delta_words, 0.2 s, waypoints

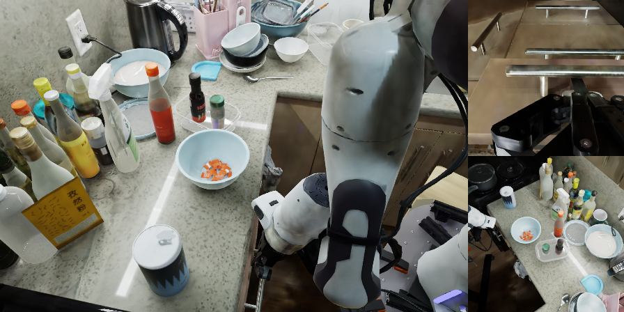R 56 744 323, -27 96 6, -20 1 -98, 0. Camera 666, 0 74 67, 100 0 0

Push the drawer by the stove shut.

R left 14 down 7 away 1 tipleft 2 open 1
